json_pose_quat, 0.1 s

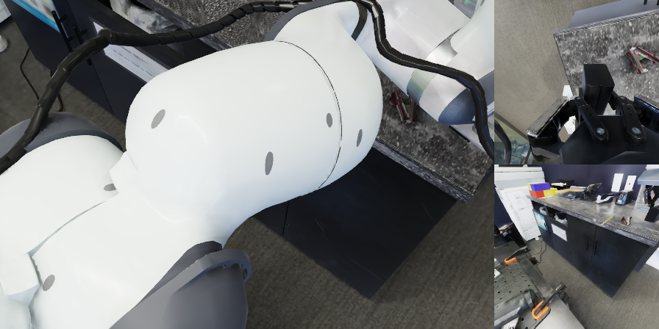R 855 -189 89, 33 -7 -94, 14 99 -3, 40. Camera 292 -200 733, 36 30 -88, 64 -77 0
{"arm": {"position": [0.855, -0.189, 0.089], "rotation": [0.170, 0.068, 0.983, -0.026], "gripper": 0.040}}

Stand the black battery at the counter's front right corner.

{"arm": {"position": [0.867, -0.197, 0.068], "rotation": [0.175, 0.080, 0.981, -0.015], "gripper": 0.000}}
